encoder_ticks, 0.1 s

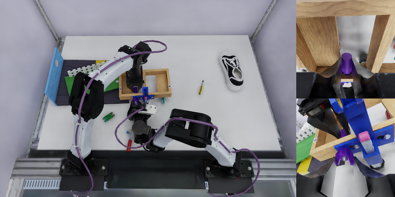R joints 73 129 55 73 70 28, 278 89 77, 100 7 0, 6 -89 -46, 31. L joints -31 121 103 -62 -6 -34, 355 95 81, 19 2 -98, 6 -100 -1, 18. Camera -181 12 955, 48 2 -88, 1 -100 -2
2881,3514,2675,2876,2839,2371,31,1690,3427,3219,1337,1977,1660,18

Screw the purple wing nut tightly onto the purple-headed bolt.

2864,3515,2646,2909,2827,2534,20,1689,3427,3220,1350,1967,1656,2
